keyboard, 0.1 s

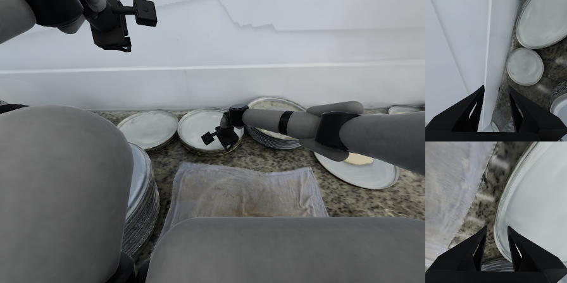R 58 550 499, 0 100 1, -40 -1 92, 40. L -237 118 496, -6 64 77, 15 77 -62, 46. Base. Camera 609, 0 72 70, 100 1 0

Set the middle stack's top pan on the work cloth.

R> f1 x35 L> x1
